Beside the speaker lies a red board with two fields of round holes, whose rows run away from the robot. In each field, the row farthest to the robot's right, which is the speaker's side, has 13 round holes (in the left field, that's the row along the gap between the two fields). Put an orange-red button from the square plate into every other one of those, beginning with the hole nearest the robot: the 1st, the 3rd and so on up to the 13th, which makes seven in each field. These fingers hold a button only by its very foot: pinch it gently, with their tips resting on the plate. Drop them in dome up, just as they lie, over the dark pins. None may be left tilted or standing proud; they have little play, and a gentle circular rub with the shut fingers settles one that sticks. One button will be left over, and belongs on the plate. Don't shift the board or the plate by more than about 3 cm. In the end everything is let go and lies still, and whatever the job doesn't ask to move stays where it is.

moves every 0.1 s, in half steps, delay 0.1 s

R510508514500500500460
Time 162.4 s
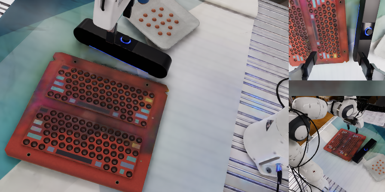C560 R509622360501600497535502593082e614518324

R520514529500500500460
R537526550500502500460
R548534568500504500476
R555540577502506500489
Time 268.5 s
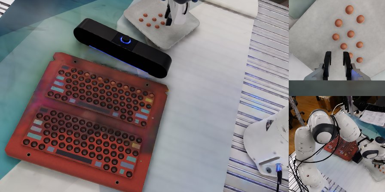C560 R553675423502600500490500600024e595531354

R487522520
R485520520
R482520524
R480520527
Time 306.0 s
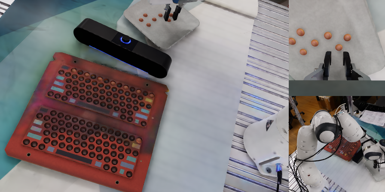C560 R555677428502600498595499530023e592533355

R503516521
R503514519
R503514519
R504514515
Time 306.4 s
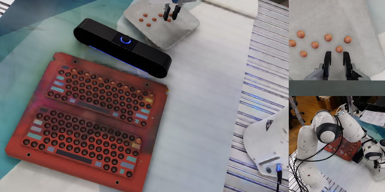C560 R555678429501600499595499531023e591534356

R502510510
R501506504
hold
hold
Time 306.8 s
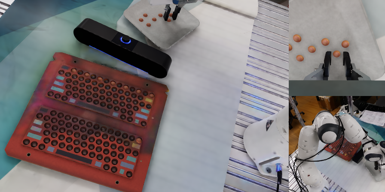C560 R556680431501600500595499531023e591535357

R498496498
R500496498
hold
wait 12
R503500496
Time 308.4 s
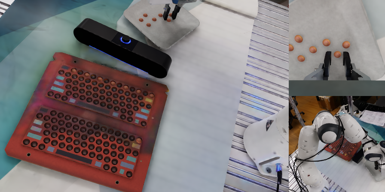C560 R556679431500600500595500531023e591535357

R503500496
R503504496
R503506496
R502510498
R500512498
R500514500
R498516502
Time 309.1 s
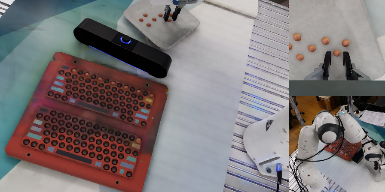C560 R556680430501600500595499531023e591535357

R498516502
R497514504
R495514505
R495512505
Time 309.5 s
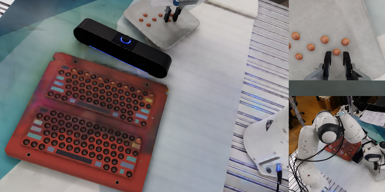C560 R556680430501600500595500531023e591535357

R495512505
R495512507
R497510506
R499508506
R499504506
